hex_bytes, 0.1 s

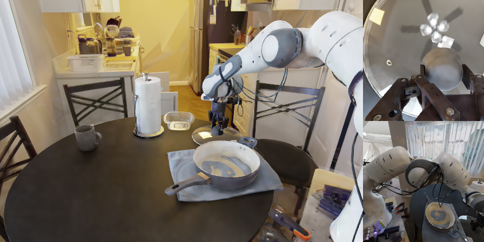R 182 555 1090, 0 100 -1, 49 0 -87, 56. Camera 600, 0 42 91, 100 1 0

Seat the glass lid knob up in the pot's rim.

80080678A800800800D24
